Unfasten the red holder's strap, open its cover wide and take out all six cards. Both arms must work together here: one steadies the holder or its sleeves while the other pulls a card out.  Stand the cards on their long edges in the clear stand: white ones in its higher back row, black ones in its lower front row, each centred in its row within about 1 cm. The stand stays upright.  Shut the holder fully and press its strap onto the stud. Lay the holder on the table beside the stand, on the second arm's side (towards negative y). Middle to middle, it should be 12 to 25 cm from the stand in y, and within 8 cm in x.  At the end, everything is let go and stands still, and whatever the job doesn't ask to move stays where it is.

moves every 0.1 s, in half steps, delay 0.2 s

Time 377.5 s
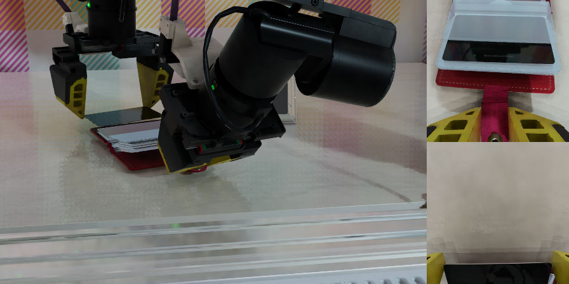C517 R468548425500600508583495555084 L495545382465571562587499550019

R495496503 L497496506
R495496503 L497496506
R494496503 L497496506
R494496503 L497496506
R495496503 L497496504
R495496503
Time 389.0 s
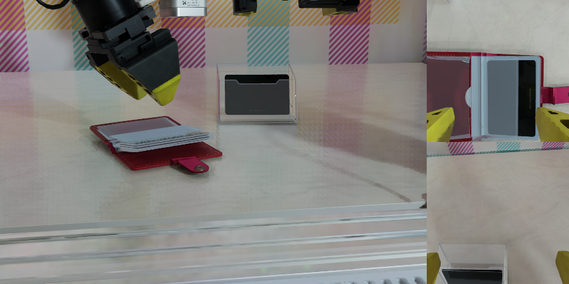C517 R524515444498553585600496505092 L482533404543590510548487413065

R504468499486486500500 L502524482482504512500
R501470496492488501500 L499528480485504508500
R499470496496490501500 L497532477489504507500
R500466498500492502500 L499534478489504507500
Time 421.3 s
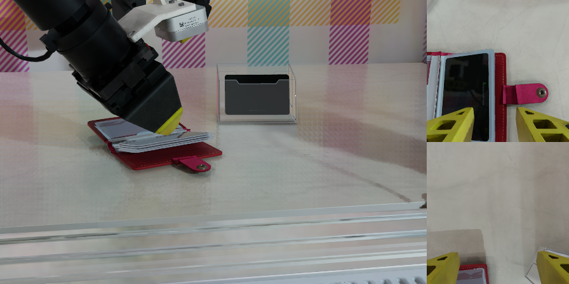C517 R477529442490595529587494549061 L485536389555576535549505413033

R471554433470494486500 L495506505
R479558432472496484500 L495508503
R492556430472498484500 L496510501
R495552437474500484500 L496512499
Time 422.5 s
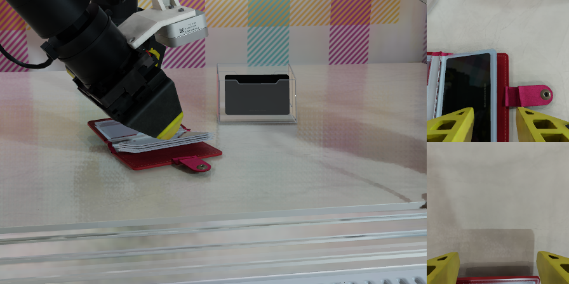C517 R467541433495599515585496553061 L485538390555575537549506413033

R512542457482500487500 L498504502
R512538459481500489500
R511534461483500490500
R511530463483500490500
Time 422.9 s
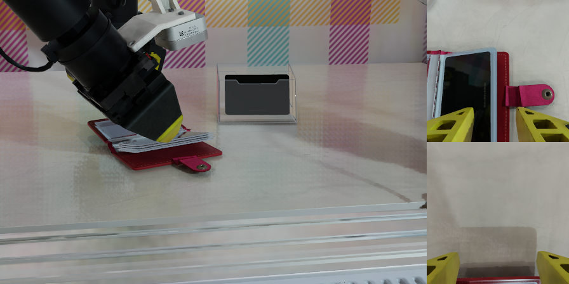C517 R467543432497599514585495553061 L485538390555575537549506413033

R511528463485500490500
R511528463485500490500
R511524467487500492500
R510518475489500492500
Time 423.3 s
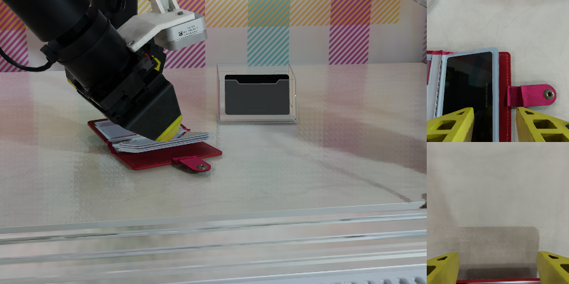C517 R467544430498599512585496553061 L485538390555575537549507413033

R510514485493500495500
R507508495
hold
R499494504
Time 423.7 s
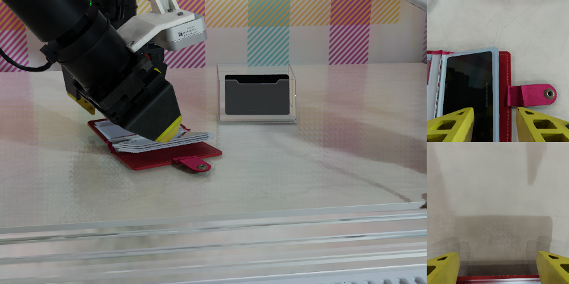C517 R469548426501600506584495553061 L485538390555575537549507413033

R497492504
R497492504
R497490506
R495488505
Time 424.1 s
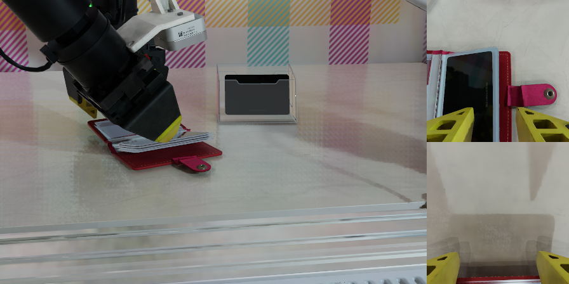C517 R469548426502600506584495553061 L485538390555575537549507413033

R495488505
R495488505
R493484507
R493480507503500505500
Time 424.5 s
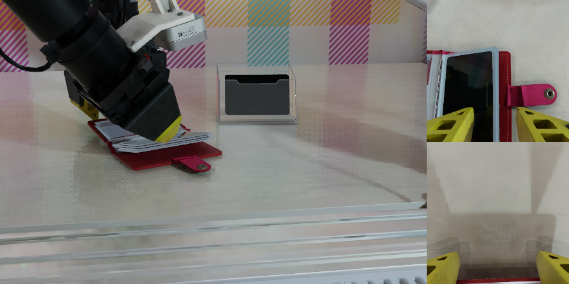C517 R470549426503600505584495554061 L485538390555575537549507413033

R493480507
R493482507
R497486504
R502494500
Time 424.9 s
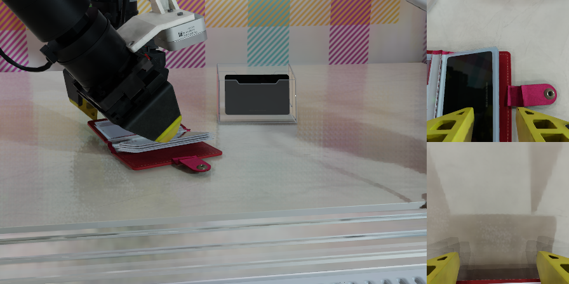C517 R468548427501600507584496553061 L485538390555575537549507413033

R504496499
R504498499
R506502497
R505502497
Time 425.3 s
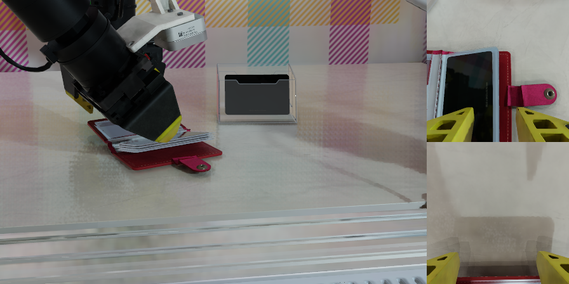C517 R468547427500600507584496553061 L485538390555575537549507413033

R505502497
R502504498
R502506498
R502506498
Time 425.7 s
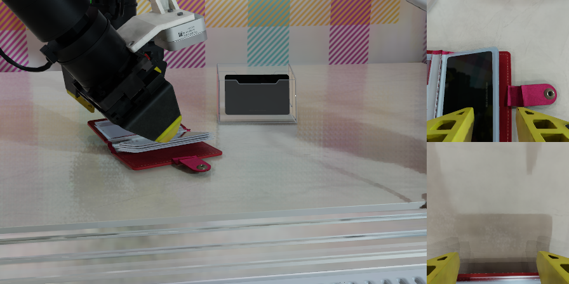C517 R468546427501600507584496553061 L485538390555575537549507413033

R505512497 L501502504
R505518493496500497500 L503504506
R503518492 L505504511
R496510497 L507498511
R497512495 L508492515
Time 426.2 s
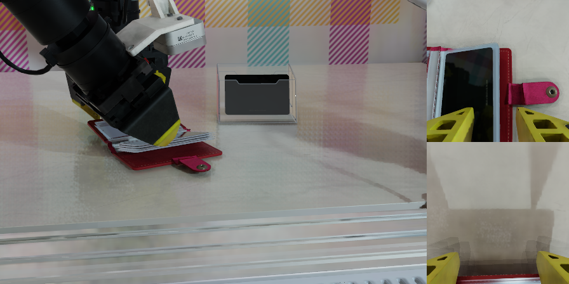C517 R470549425504600505584494554061 L484540390553577536550506413033

R490502499503500506500 L510488514
R490496497503500506500 L510490512
R491498495503500506500 L511490510
R491498495503500506500 L511490510
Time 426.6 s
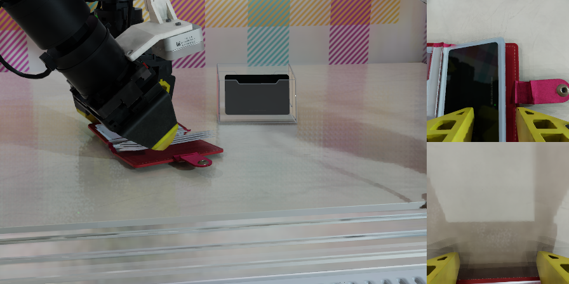C517 R472551424505600504584494554061 L484541391553577537550506414033

R491498495 L511490508
R490498497 L511490506
R490498497 L511488506
R490496497 L511488506
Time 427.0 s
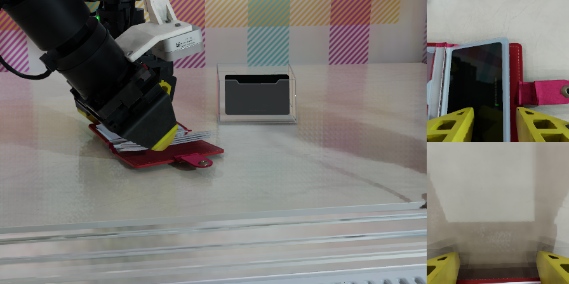C517 R472551424504600505584494553061 L484541392553577537550507414033

R490496497 L511490506
R490496497 L511490506
R490496497 L511490506
R492496497 L509490505
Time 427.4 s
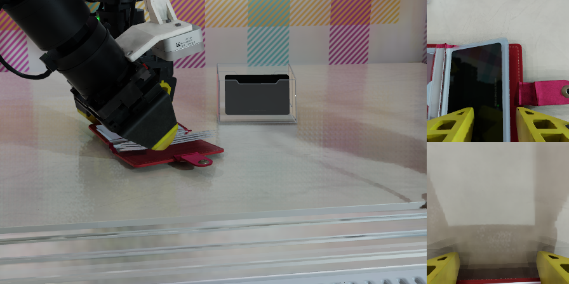C517 R472551424503600505584494553061 L484541392553576537550507414033

R494498497 L505492505
R498498500 L502496502
hold
hold
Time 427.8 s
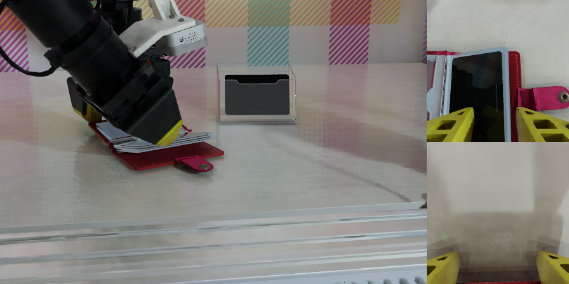C517 R471551424502600506584495554061 L485540392554576536549507413033

hold
hold
L500496502
L500496502
L500496502
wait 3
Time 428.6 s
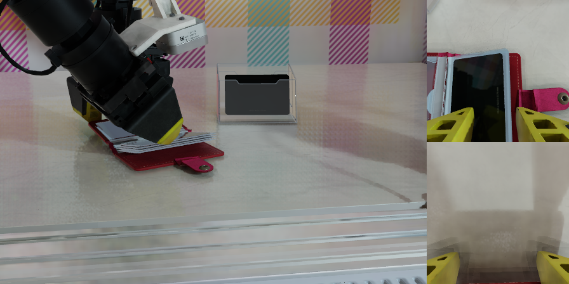C517 R471551424502600506584495554061 L485540393554575537549507413033

L495500503
L493500505
L493500509
L495500509
L492500511
L490502513
L493504507
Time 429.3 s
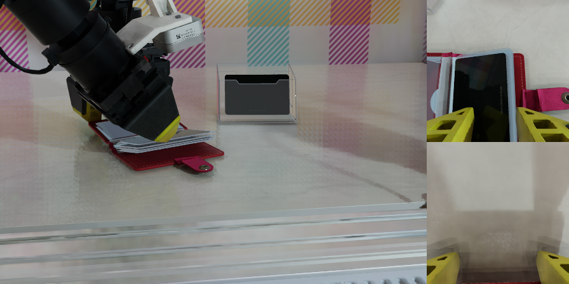C517 R471551424502600506584495554061 L484539394555575537549507413033

L496506499
L499508496
L499510494
L499510494
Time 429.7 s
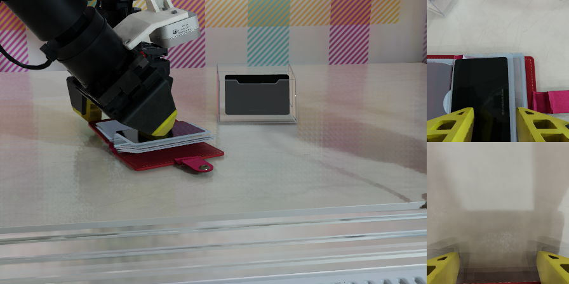C517 R471551424502600506584495554061 L483538396555574538550508414033

L499510494
L499510494
L499508496
L499506496
L499504496
L499504496
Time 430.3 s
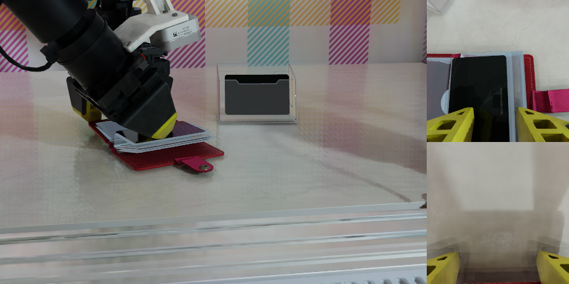C517 R471551424502600506584495554061 L483539396555575538550507413033

L498504498
L498504498
L498502498
hold
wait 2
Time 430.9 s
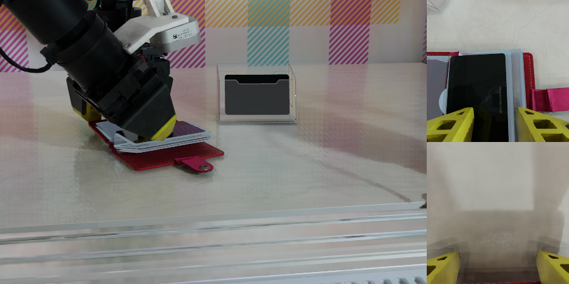C517 R471551424502600506584495554061 L483540395554575537549507413033

hold
L499498504
L497498508
L497498506
L495500505
L498502502
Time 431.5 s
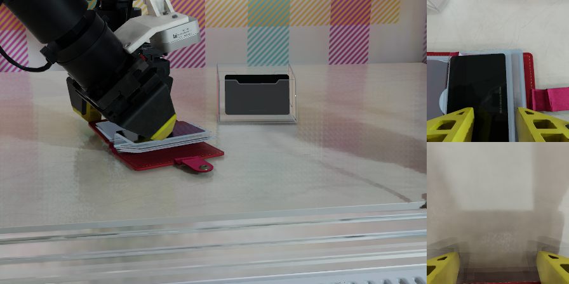C517 R471551424502600506584495553061 L483539396555575537549507413033

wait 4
L500500498
L503496494
L502482482506500503500
L500468472509498507500
L498470469507484505507
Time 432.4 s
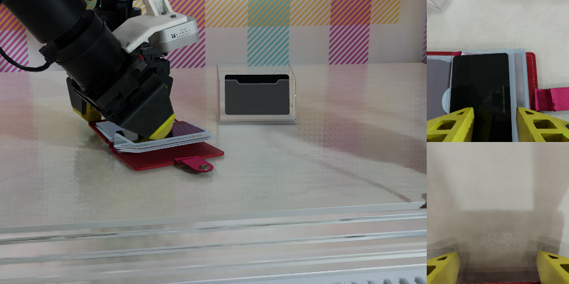C517 R471551424502600506584495553061 L483539396554576536549507413033

L495478475506466501507
R499494504500500500510 L489496480500450498505
R497488506500500500510 L481508479496442497500
R499470504500500500520 L476508481495438495500
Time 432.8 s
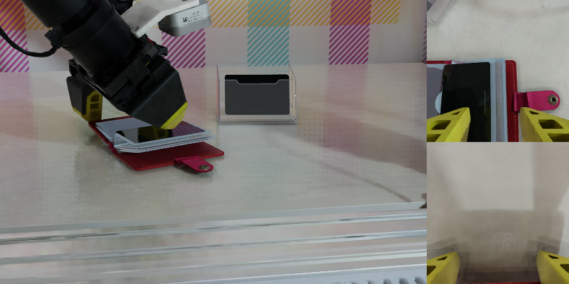C517 R470551424502600506584496554065 L487535391553575541552509415040

R502462500498500498515 L476504485497436494500
R521466477493500491516 L476502485497434494500
R536474457490500486509 L476502485499434494500
R556496433484500482505 L476500486499434494500
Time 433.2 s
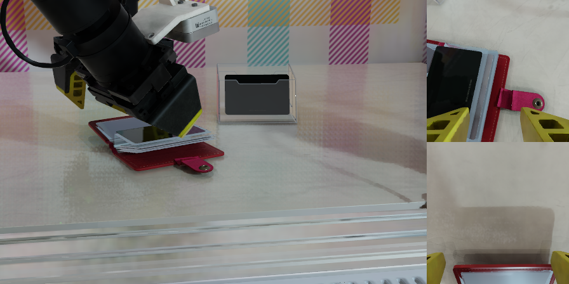C517 R468543425498600507584498553086 L488536387545576547568505427040

R558496419486500484500 L477498491501432492500
R545498422487500490500 L480496495501432492500
R530502433490500497500 L481498493501432494500
R512514459494502499500 L482498499505434497500
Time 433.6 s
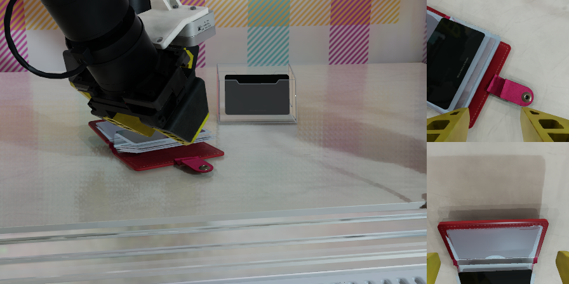C517 R477541416507600500584494554092 L488537382535577554584500445040

R505526477494502499500 L483500504510434499500
R497524490 L482500510514434502500
R497522494 L482500510516436502500
R497518495 L481496509516436502500
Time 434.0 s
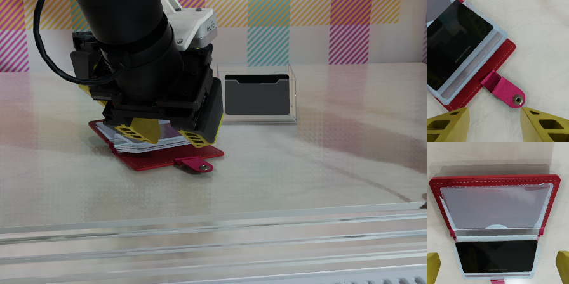C517 R481540409508600496584496554092 L491538379522578559595497468040

R499518496 L479494509518438504500
R499516496 L479494507517438506500
R501516496 L475496505519440509500
R501514496 L471496502519440511500
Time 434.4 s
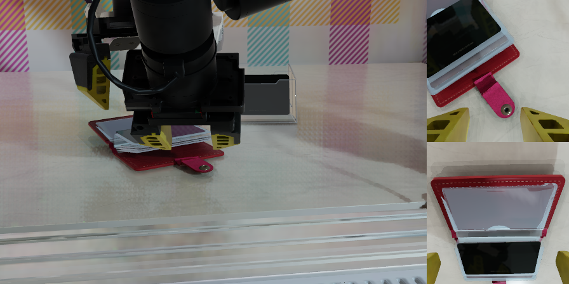C517 R480541409507600495584497554092 L495539380507577563600496494040

R501514496 L467496502519442511500
R498508498 L467494502518444513500
R500506500 L466494499518448515500
R502506500 L462492499518462517500
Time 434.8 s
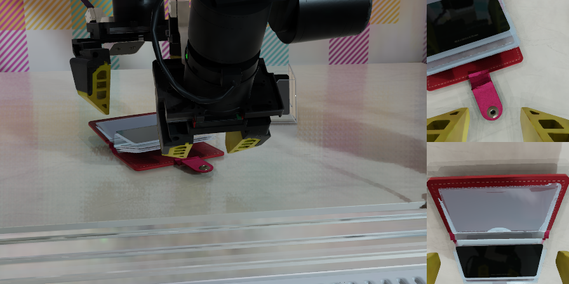C517 R480542408507600495584496554092 L499541380488576563597495525040

R502506500 L462492497518464519500
R502506500 L464492497515462520500
R502504500 L468490500516472518500
R502504500 L462488499513482520500
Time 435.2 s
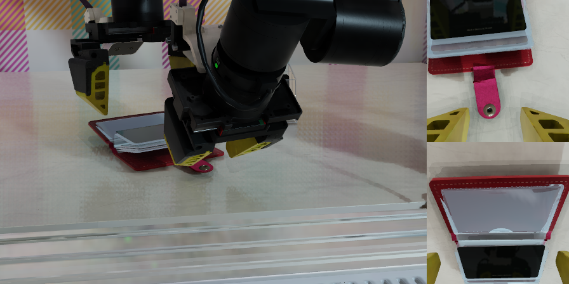C517 R480542408507600495584497554092 L501542380475576561590495543040

R502504500 L454486496511492520500
R502504500 L462486499511496520500
R502504500 L466488499511498520500
R502504500 L468488500511500520500
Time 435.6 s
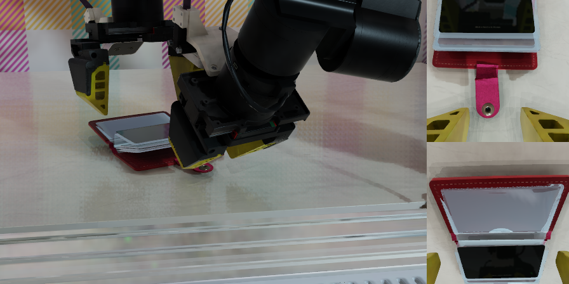C517 R480542408507600495584497554092 L500542380470575559586494550040

R502504500 L472488500510502518500
R502504500 L479488503508502513500
R502504500 L483492504505502509500
R502504500 L488496502503502506500
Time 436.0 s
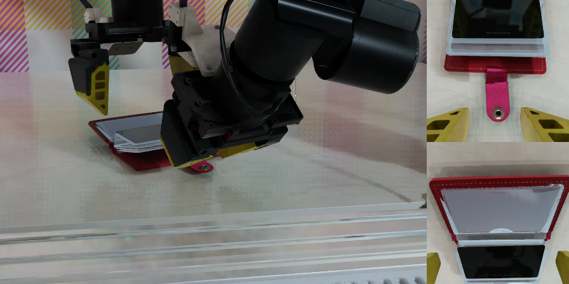C517 R480542408507600495584497554092 L498542379466572561586497551040

R502504500 L492500501
L494502499
L496504497
L496504497
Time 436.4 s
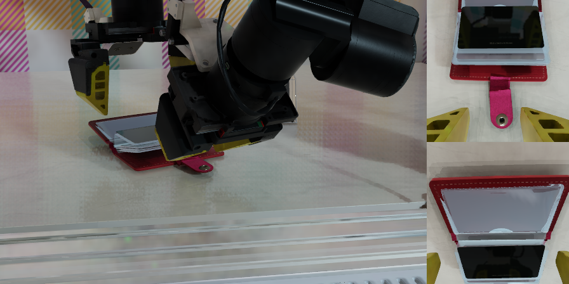C517 R480542408507600495584497554092 L497541380465569563587498550040

L496504497
hold
hold
hold
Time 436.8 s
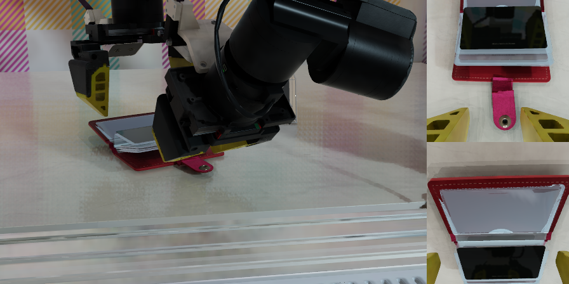C517 R480543408508600495584496554092 L496541379464569563587499550040

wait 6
R504506499498498498500 L503508505498496498500
R510514497 L505512511498494498500
R510514497496496497500 L505514511498494498500
R510518497 L506516513498492498500
R502516500 L510516518501492496500
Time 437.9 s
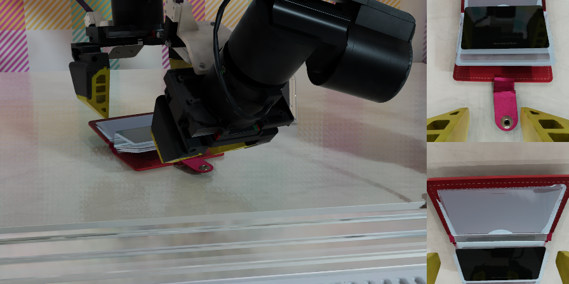C517 R481544407509599494584495554092 L496542379463568563587500550040

R502520498 L511514520501490494500
R498520500 L512514518501492494500
R498522502 L512514518501494492500
R496520501 L510516516501494492500
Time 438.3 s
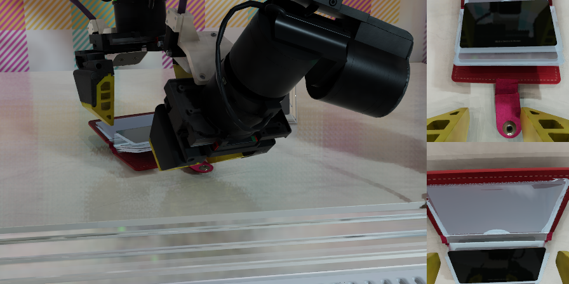C517 R482545407510599494584495554092 L495544380461568562586502551040

R496518501 L510518516501494492500
R496514501 L510518514501494492500
R495512503 L510518514501494492500
R495512503 L509514511501494494500
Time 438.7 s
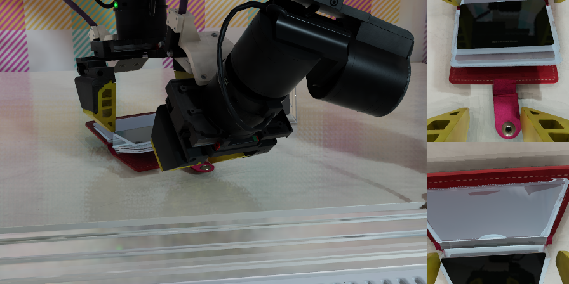C517 R482547407510599494584495554092 L496544381462568562586501551040

R498510502 L507508511501494494500
R498510502 L507508511501494494500
R498508502 L509506509501496494500
R496504501 L509504505499496494500
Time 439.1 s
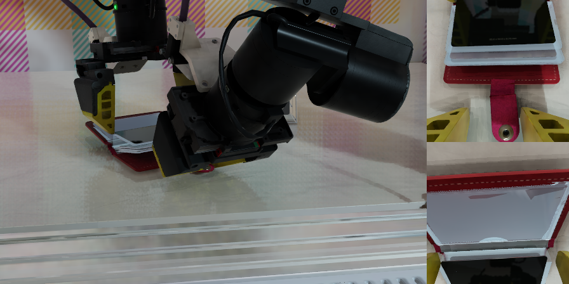C517 R482548407510599494584495554092 L496545381461568562585501552040

L508504503
L506504501
L504504499
L503504496
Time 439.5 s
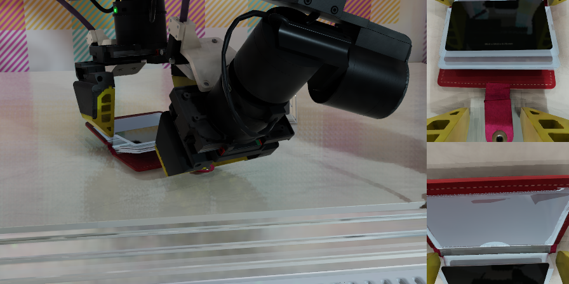C517 R481548407509599494583496556092 L497545383462569562585499553040

L503504496
L501504496
L501504496
L501504496
L501504496
L500504498
L501502496
L500502498
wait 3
L502500498500502500460
L502500498500502500460
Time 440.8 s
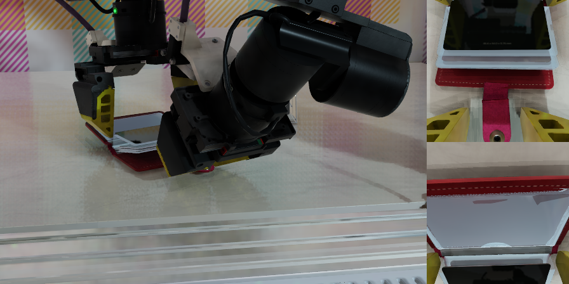C517 R481548407509599494583496556092 L497545383462569562584499554040

L500500498500500502482
L498500498500500502482
L498500498500500502482
hold
R500498500500498500500 L496500501
R500498500500496500500 L495500503
L495500503
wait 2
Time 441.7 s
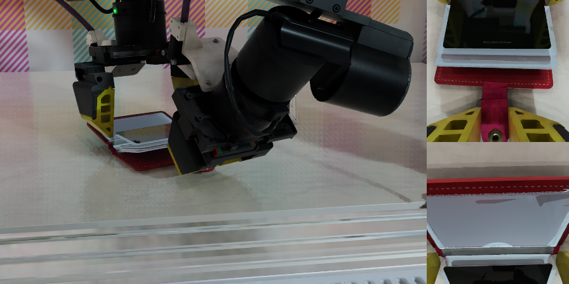C517 R481548407509599494583496556092 L497546383462569562584498554020

hold
hold
hold
hold
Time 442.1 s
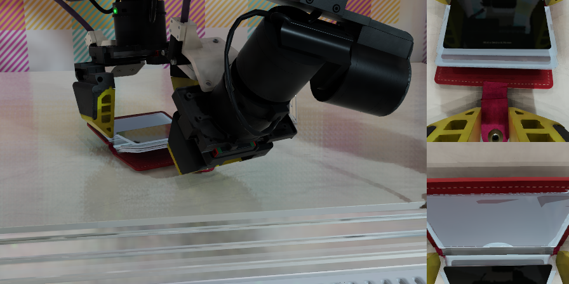C517 R481548407509599494582496557092 L497546383462569562584498554020

hold
R502498500500500500488
R502498500500500500488
R500498500500500500493
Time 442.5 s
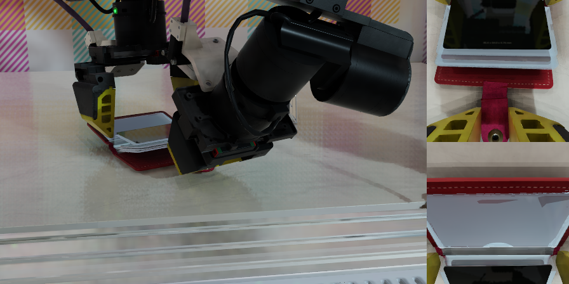C517 R481548407509599494582496557088 L497546383462569562584498554020

hold
hold
hold
R500498500500500500506
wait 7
R497498504 L498498498
R495498509 L501494494
R492498513502500500500 L503494492
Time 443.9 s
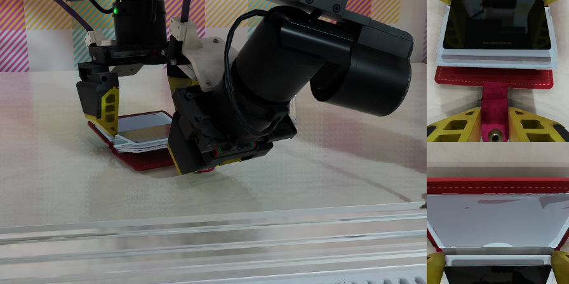C517 R481548407509599494582496557084 L497546383462569562584498554020

R490500517 L503494490
R489500519504500503500 L503492490
R487500522 L506492487
R486500524506502503500 L508492485
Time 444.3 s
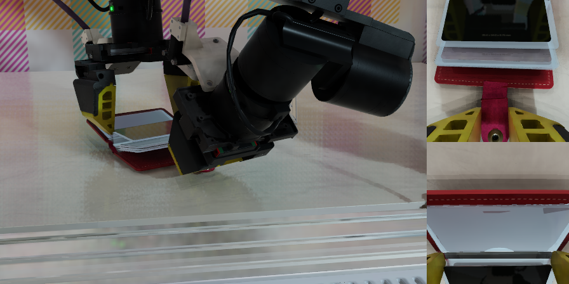C517 R480548408509599493581496558084 L497546382461569561584498555020

R482498530507502505500 L509492481
R477496535509504507500 L509492479
R474492543511504510500 L510492475497506504490
R469492550512504512500 L512492473497506504490
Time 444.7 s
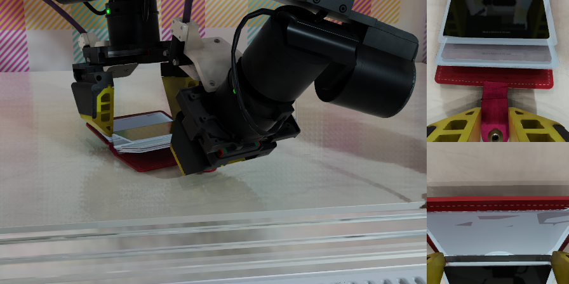C517 R480548408512599491581495559084 L498545382461569561583497556020

R468492554514504514500 L512492473497508504490
R466490556516504514500 L512492471497508504490
R463490561518504517500 L514492472497508504490
R460488567520504519500 L514492470497508504490
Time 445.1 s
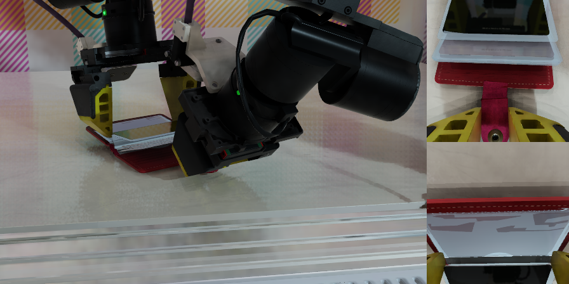C517 R480548408515598488581494559084 L498545382460569561582497557020

R458488571524504519500 L517492468495508503490
R460488571524504519500 L517492468495510503490
R463490565524502519500 L514492472496508501490
R465492564524504519500 L514492472496510501490
